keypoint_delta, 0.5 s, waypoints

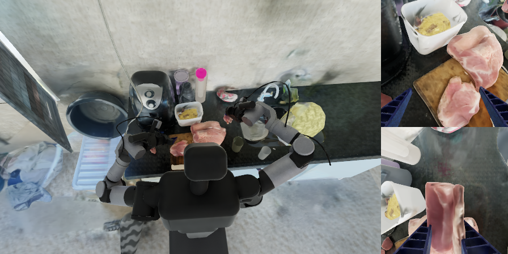R 225 1048 699, -28 79 55, 82 49 -29, 34. L -130 1056 570, 56 59 58, 82 -27 -51, 102. Camera 1222, 0 86 51, 100 1 0

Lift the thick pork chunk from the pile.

R616540545609559447557509464 L329551507486550443512499502
